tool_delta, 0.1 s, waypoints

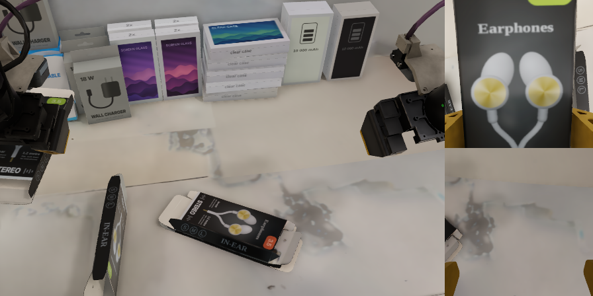R 251 403 425, -11 88 46, 96 -2 26, 92. L -268 412 417, -5 95 32, 100 6 -3, 71. Camera 620, 0 71 70, 100 0 0

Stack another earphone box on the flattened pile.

R499500500500500500501 L550597491474500583499
